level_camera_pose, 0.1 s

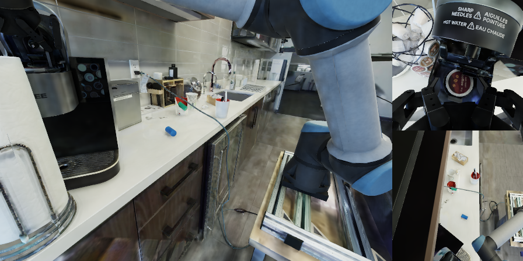R -357 15 375, -32 87 39, 77 0 63, 63. Camera 334, 2 40 92, 100 -5 0
R411504344468587539577500563063

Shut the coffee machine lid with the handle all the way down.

R411503344468586539577500563063
